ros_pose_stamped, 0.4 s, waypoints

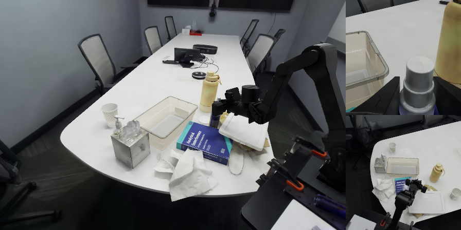R 487 -69 181, 96 -13 -25, -14 -99 0, 23. Camera 70 572 602, 63 -53 -57, -63 -77 3
pose: {position: {x: 0.4872, y: -0.0685, z: 0.1814}, orientation: {x: 0.789, y: -0.054, z: 0.610, w: 0.042}}
gripper: {position: 0.0225}

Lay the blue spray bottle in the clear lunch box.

pose: {position: {x: 0.5205, y: -0.0140, z: 0.2513}, orientation: {x: 0.762, y: 0.060, z: 0.632, w: 0.129}}
gripper: {position: 0.0000}
